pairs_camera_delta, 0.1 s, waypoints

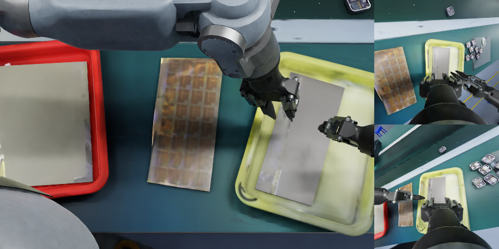R 253 14 817, -18 -7 98, 91 38 20, 43. L 168 -14 825, 38 44 82, 87 12 -47, 30. Camera 841, 1 -35 -94

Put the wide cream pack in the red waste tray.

R: position x=+3 y=+0 z=+0 rotation rx=-0.1 ry=+0.0 rz=+0.3 grip=-1 | L: position x=+3 y=-1 z=+1 rotation rx=+0.1 ry=-0.1 rz=-0.1 grip=+1
